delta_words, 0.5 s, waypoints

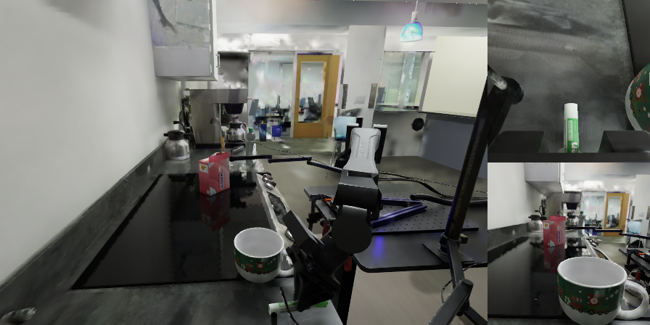R 115 408 380, -69 72 -10, -15 0 99, 15. Camera 441, 0 29 96, 100 0 0

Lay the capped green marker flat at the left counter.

R right 1 down 19 near 3 cw 1 tipleft 1 close 15
